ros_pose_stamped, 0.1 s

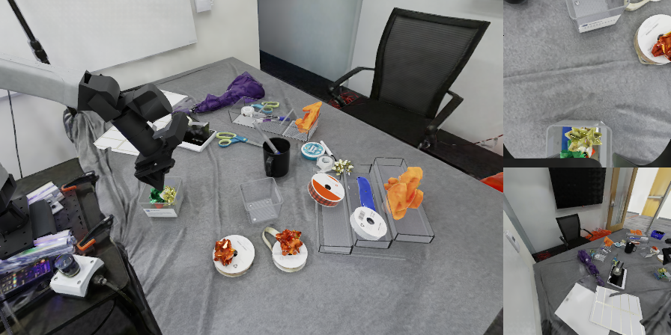R 357 -155 129, 31 -23 -92, -59 -80 0, 61. Camera 269 -727 623, 40 63 -67, 81 -58 -6
pose: {position: {x: 0.3568, y: -0.1548, z: 0.1291}, orientation: {x: 0.932, y: -0.307, z: 0.185, w: 0.060}}
gripper: {position: 0.0610}

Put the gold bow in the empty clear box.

pose: {position: {x: 0.3453, y: -0.1386, z: 0.1233}, orientation: {x: 0.931, y: -0.320, z: 0.163, w: 0.057}}
gripper: {position: 0.0612}
